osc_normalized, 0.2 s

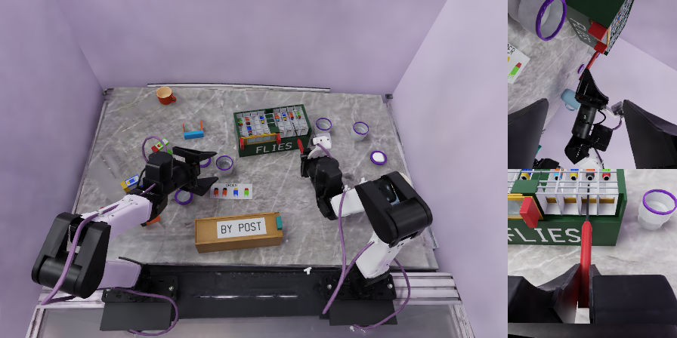R 401 -179 91, 96 18 -22, 19 -98 0, 12. L 326 116 146, 71 -55 -44, 52 -1 85, 82. Camera -164 16 965, 51 -3 -86, -1 -100 2

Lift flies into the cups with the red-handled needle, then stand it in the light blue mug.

[0.011, 0.002, 0.000, 0.000, 0.000, 0.000, 1.00, 0.000, 0.000, 0.000, 0.000, 0.000, 0.000, -0.87]
